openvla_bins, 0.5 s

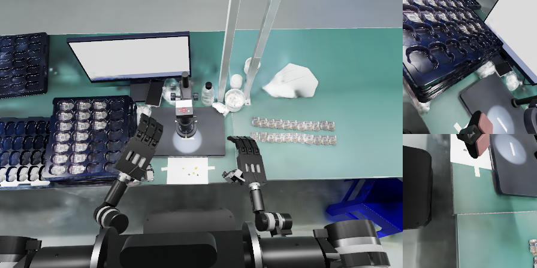R 134 157 1386, -87 -36 34, 47 -38 80, 117, tips -37 85 166, 68 209 226, 65 237 201, 67 256 169. L -241 80 1251, 66 0 75, 32 90 -29, 118, tips -32 -92 165, 54 -217 211, 51 -244 186, 49 -262 153. Camera 1466, 1 -34 -94

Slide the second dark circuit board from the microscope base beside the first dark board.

125 142 112 128 127 127 255 128 128 128 128 128 128 128 128 128 128 128 128 128 128 128 128 128 128 245 128 128 128 128 128 128 128 128 128 128 128 128
